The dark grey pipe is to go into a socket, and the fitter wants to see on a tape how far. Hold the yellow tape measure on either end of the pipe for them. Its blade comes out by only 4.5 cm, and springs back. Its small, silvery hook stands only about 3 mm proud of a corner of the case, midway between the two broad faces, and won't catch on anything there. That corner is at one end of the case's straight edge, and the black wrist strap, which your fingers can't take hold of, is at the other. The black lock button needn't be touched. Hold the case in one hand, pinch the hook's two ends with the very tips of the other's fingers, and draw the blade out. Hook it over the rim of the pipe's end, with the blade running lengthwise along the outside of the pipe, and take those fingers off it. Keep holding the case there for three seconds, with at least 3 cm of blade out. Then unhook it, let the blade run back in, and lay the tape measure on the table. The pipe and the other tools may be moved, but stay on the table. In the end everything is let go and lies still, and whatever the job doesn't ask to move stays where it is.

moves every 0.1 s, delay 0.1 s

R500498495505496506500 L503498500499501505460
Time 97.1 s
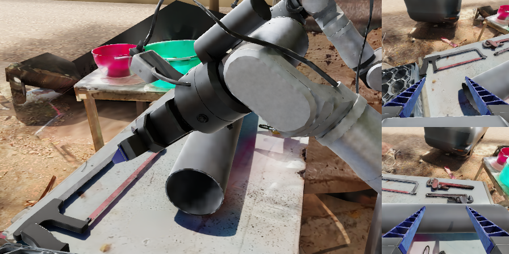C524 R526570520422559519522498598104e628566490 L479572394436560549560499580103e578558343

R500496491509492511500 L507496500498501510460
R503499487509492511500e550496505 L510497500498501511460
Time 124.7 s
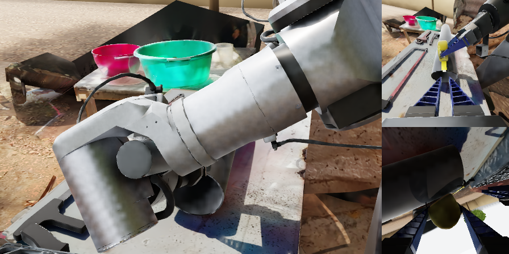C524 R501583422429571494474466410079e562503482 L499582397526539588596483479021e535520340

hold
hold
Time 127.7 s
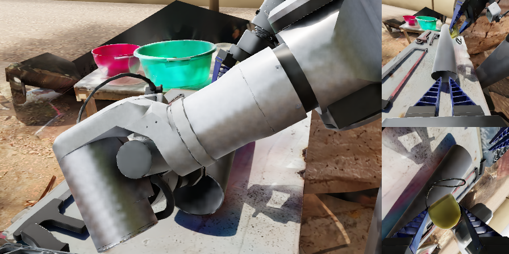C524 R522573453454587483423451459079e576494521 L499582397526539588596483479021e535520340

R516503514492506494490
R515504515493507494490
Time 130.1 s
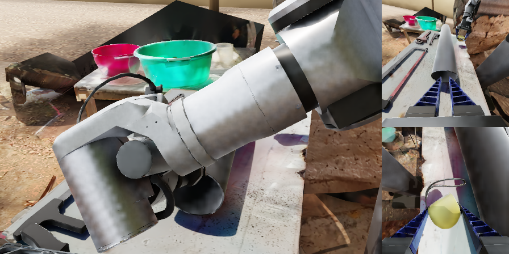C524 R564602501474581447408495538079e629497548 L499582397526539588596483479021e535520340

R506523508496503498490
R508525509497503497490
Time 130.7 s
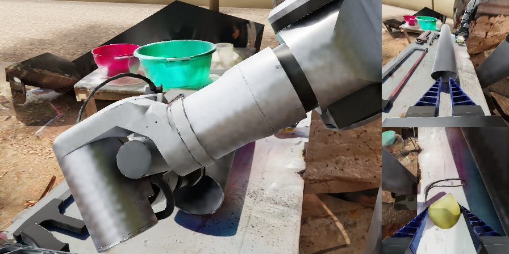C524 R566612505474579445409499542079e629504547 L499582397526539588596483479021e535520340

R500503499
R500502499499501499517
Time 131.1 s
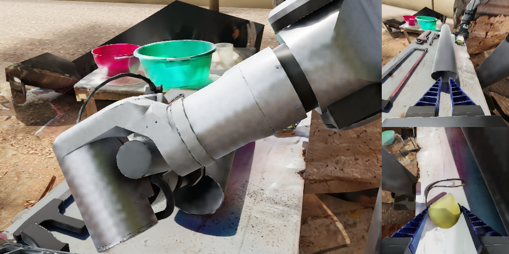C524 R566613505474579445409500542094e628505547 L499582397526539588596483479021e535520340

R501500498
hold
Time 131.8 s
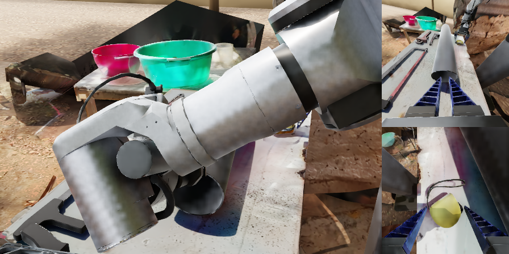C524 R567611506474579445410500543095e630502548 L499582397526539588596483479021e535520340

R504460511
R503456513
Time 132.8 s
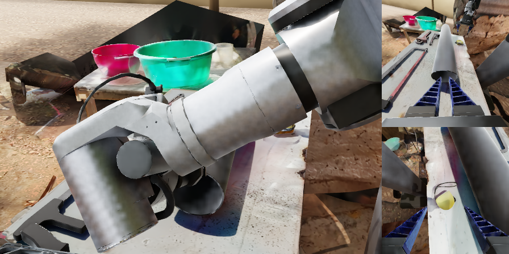C524 R570592511474579445410500543095e637489547 L499582397526539588596483479021e535520340

hold
hold
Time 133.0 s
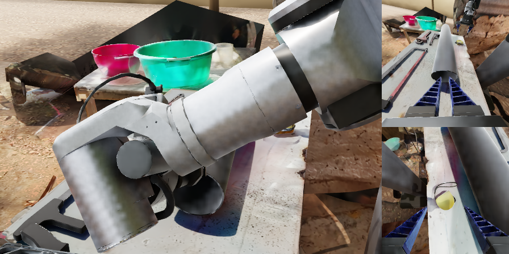C524 R570592511474579444410500543095e637489547 L499582397526539588596483479021e535520340

hold
hold
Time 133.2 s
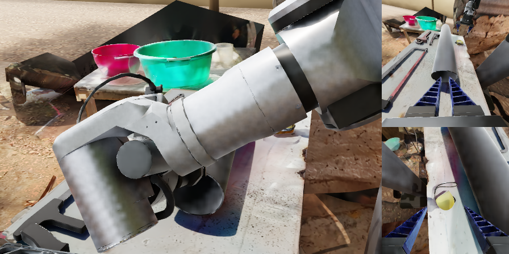C524 R569592511474579444410500543095e637489547 L499582397526539588596483479021e535520340

hold
hold
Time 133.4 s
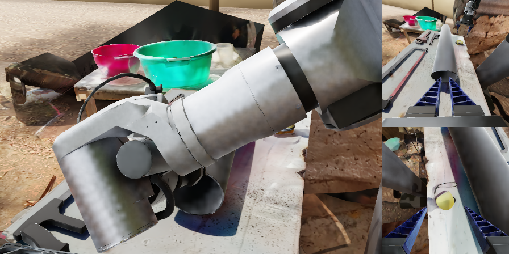C524 R569592511474579444410500543095e637489547 L499582397526539588596483479021e535520340

hold
hold
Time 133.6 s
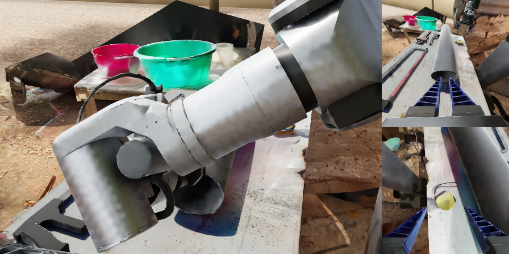C524 R569592511474579444410500543095e637489547 L499582397526539588596483479021e535520340

done
